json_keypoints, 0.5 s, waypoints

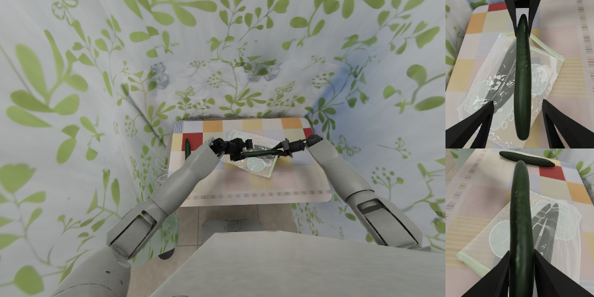R 520 -235 141, 2 83 -56, 98 9 16, 28. L 503 -61 204, 18 -70 -70, -98 -8 -18, 61. Base. Camera 161 58 961, 43 0 -90, -3 -100 -1
{"right": {"points": [517.9, -334.4, 207.9, 496.8, -237.1, 136.8, 543.6, -233.0, 144.4]}, "left": {"points": [480.9, 22.1, 287.6, 463.1, -64.5, 197.1, 542.1, -58.2, 211.3]}, "base": [0.0, 0.0, 0.000]}

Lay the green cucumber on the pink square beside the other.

{"right": {"points": [520.6, -334.0, 210.7, 513.2, -235.2, 142.4, 532.9, -233.4, 145.7]}, "left": {"points": [481.0, 22.0, 287.7, 462.7, -64.5, 197.0, 542.5, -58.2, 211.4]}}
